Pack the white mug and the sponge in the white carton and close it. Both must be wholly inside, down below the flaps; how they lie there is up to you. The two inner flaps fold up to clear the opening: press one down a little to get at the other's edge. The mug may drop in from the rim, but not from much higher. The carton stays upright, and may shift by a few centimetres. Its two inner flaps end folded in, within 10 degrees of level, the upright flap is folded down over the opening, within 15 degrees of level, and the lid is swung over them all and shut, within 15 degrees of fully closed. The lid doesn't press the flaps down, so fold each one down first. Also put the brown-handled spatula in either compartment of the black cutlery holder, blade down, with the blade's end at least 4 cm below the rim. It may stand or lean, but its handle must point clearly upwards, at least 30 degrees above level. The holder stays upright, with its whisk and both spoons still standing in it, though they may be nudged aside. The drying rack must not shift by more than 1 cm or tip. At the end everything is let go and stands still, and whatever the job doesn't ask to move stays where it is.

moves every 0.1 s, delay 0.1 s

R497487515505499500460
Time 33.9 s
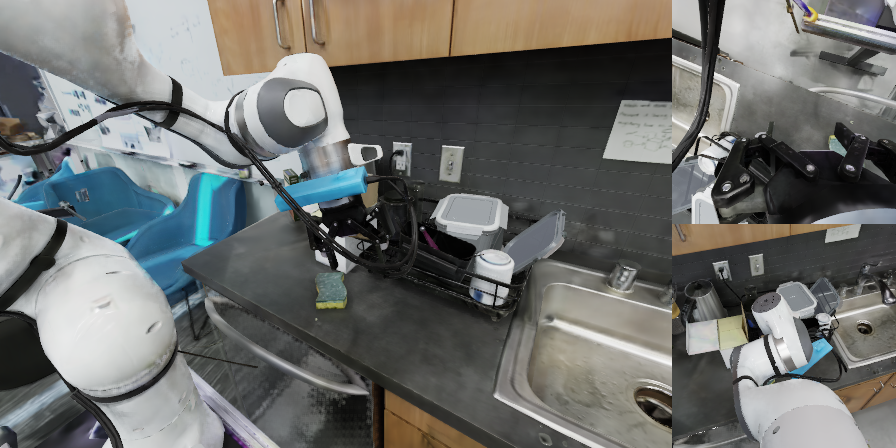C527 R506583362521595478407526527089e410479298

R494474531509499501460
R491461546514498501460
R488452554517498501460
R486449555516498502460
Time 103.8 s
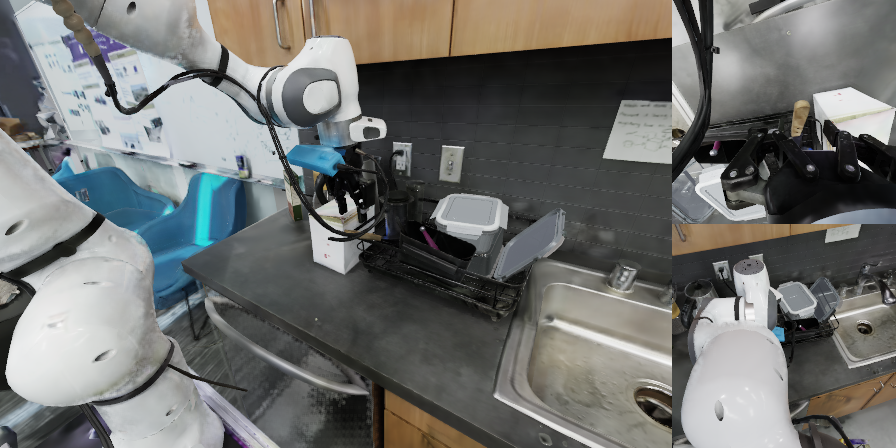C527 R504579407507600506435500576062e417475324

hold
hold
hold
hold
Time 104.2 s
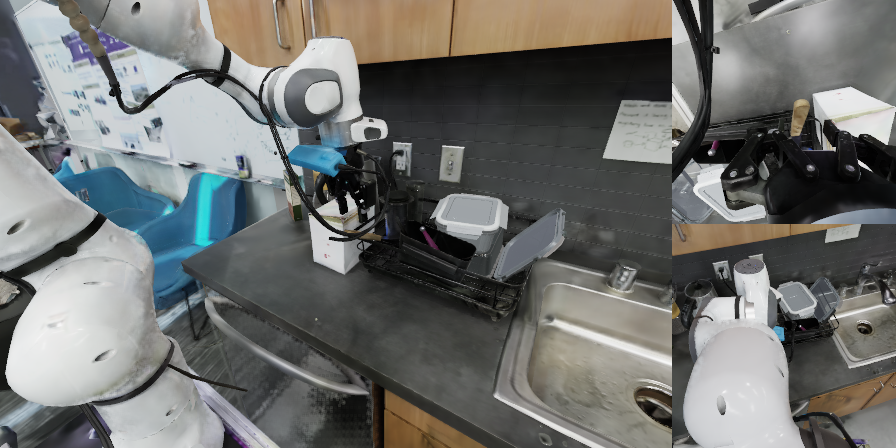C527 R505579407507600506435500576062e418475324

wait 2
R498505495505500494500
R496510492509500489500
R496517492514500483500
R494520492517500481500
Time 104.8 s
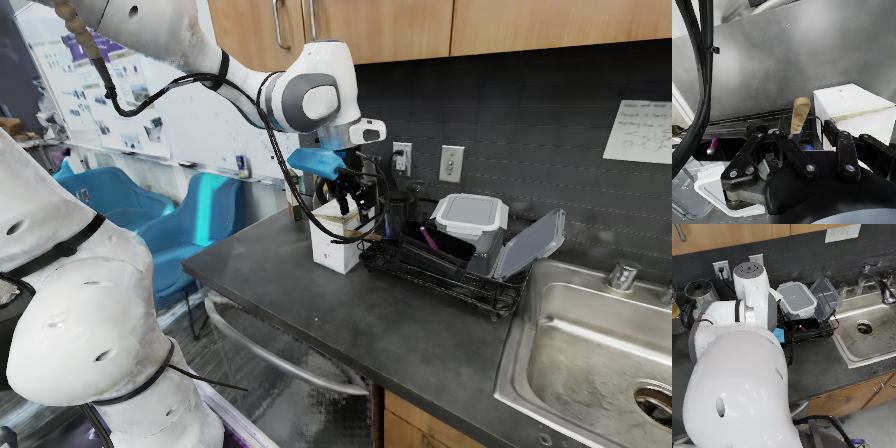C527 R506581408513599511435501576062e416475323

R494515490514500485500
R496513490510500489500
R500510492508500491500
R503508496507500493500
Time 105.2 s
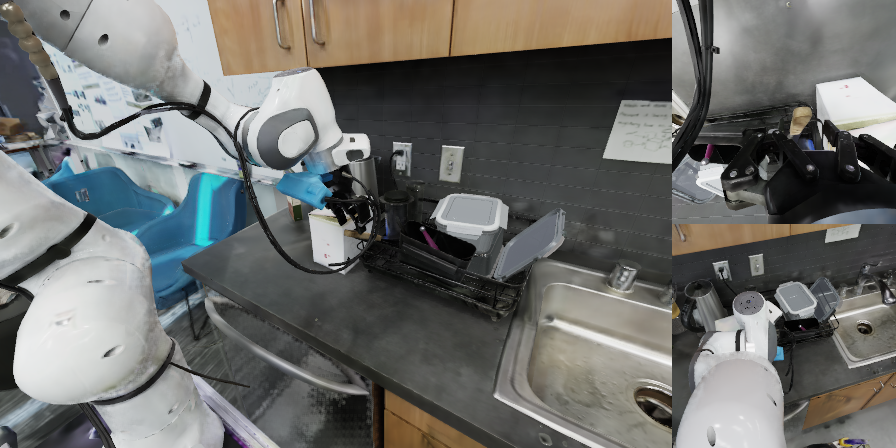C527 R504586408525595520435501576062e412476320

R503509497506500494500
R502509498506500495500
R502510499505500495500
R503511500505500496500
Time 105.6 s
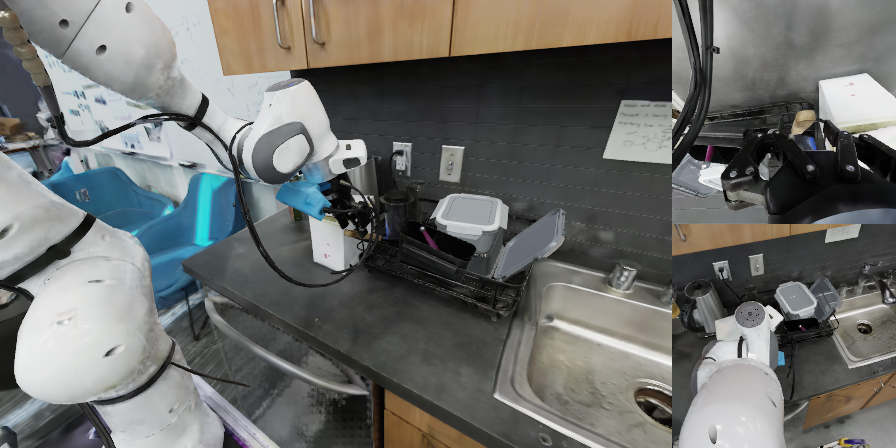C527 R505588408529593524435501576062e412476321

R502510500504500496500
R502507499504500497500
R502504498503500498500
R502502497503501498500
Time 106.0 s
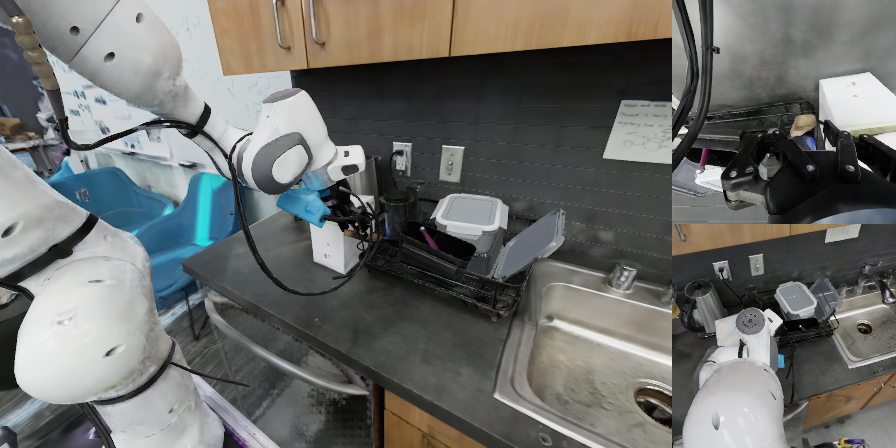C527 R505591409531592525435501576062e413476322

R502501496503501498500
R502501496503501498460
R501502496502500499460
R500501497501499499460
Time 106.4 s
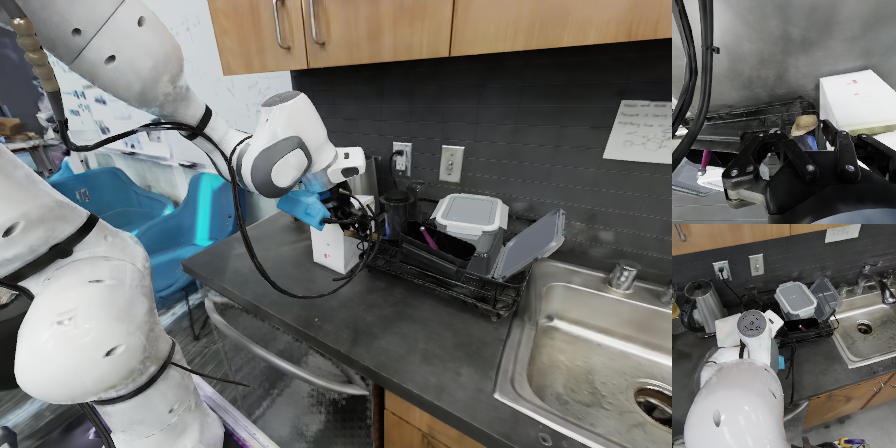C527 R506591408532591527436499577049e414476322

R500500498500499499460
R500499499500499499461
R500498499500499499470
R500498500499499500473
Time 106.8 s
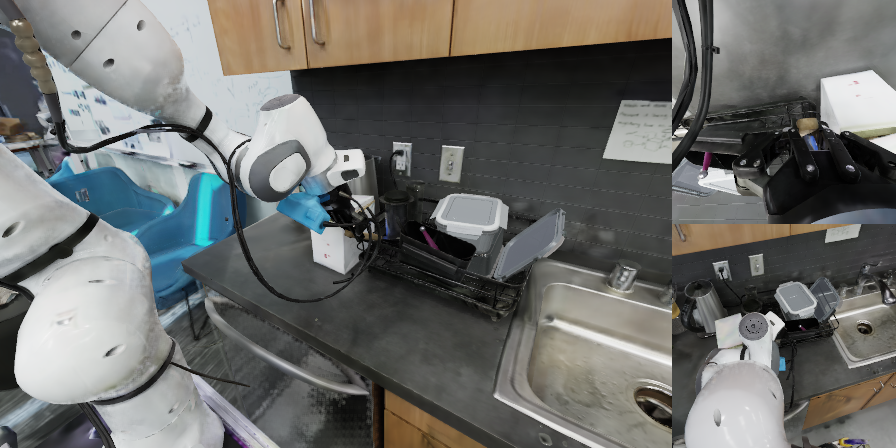C527 R506591408532591528436499577027e414476322

R499498500499499500473
R499498500499500500473
hold
hold
hold
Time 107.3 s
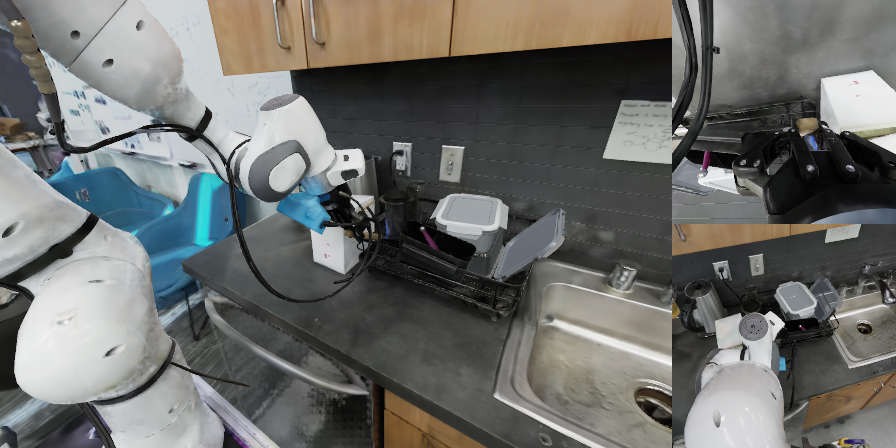C527 R506591408532590528435500576027e413476322

hold
R493493491
R487487483
R482480480500501501490
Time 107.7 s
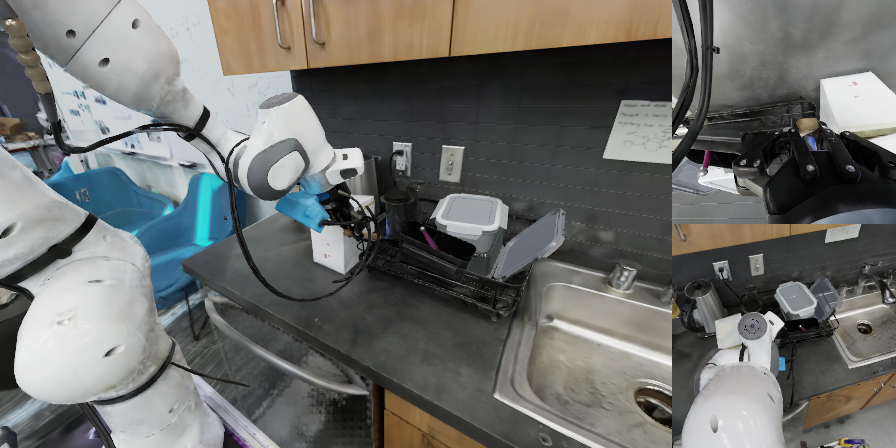C527 R505590407532591527435500576027e410476319

R478476479501501502490
R483468485503504509490
R489463491504506514490
R497457497505508519490
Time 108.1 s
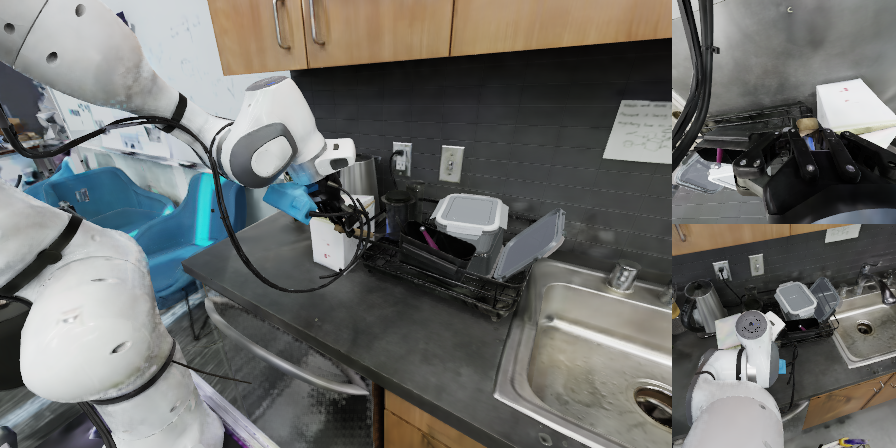C527 R499583402527593525438497578027e403478313

R502453502505509522490
R506452505505509524490
R507452506505509524490
R510454506504511524490
